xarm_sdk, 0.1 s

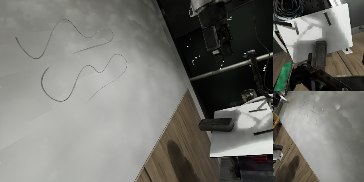R 273 56 314, 5 9 -100, 25 96 10, 88. Camera 239 607 434, 58 -79 -18, -77 -47 -44
arm.set_servo_cartesian([273.4, 56.2, 314.2, 174.5, 1.3, 165.5])
arm.set_gripper_position(850)

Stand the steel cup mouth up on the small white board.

arm.set_servo_cartesian([268.7, 11.4, 289.2, 176.3, 4.4, 156.6])
